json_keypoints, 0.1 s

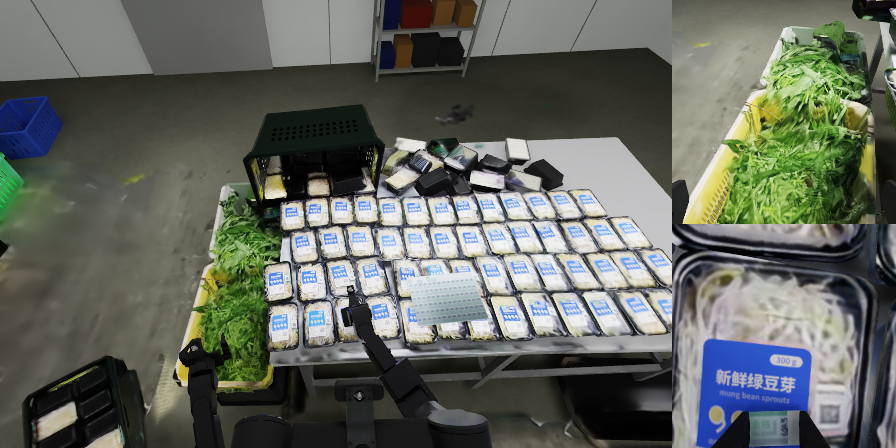R 473 -27 96, 41 9 -91, 20 -98 0, 24. L 355 468 212, 92 21 -34, 22 -98 -1, 99. Camera -55 36 1335, 62 -1 -79, -3 -100 -2
{"right": {"points": [423.5, -37.2, 204.9, 468.7, -5.3, 96.2, 477.5, -48.6, 96.1]}, "left": {"points": [245.0, 442.6, 252.7, 368.1, 409.6, 211.3, 342.1, 525.7, 212.4]}}

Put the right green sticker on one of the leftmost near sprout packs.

{"right": {"points": [422.7, -36.9, 200.6, 465.9, 3.7, 91.5, 478.5, -58.2, 91.8]}, "left": {"points": [245.0, 442.4, 252.5, 368.1, 409.4, 211.2, 342.1, 525.5, 212.2]}}
